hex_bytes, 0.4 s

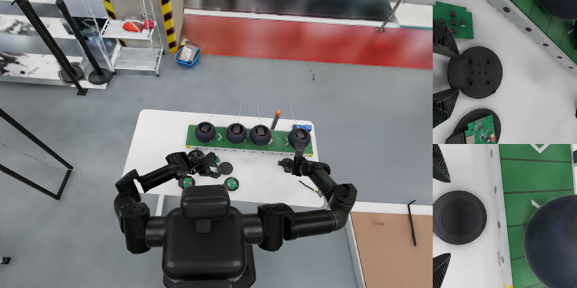R 457 1364 609, 9 89 45, 98 -1 -18, 94. L 28 1380 577, 62 76 22, 34 0 -94, 45. Camera 1395, 1 88 48, 100 -1 0

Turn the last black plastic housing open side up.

8128179BB80080080000087D83F70181483686A65C
